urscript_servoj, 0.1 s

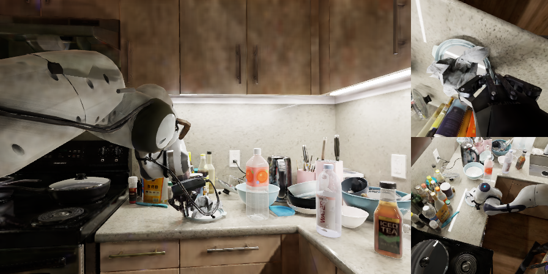R joints -4 60 21 -65 -30 135 -22, 816 134 22, 25 -3 -97, -71 67 -21, 11. Camera -9 -296 360, 93 37 0, 37 -93 -1
servoj([-0.0617, 1.0465, 0.3733, -1.1382, -0.5293, 2.3597, -0.3762])
rq_move(224)

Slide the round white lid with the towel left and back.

servoj([-0.0240, 1.0469, 0.3675, -1.1368, -0.5347, 2.3564, -0.3375])
rq_move(255)
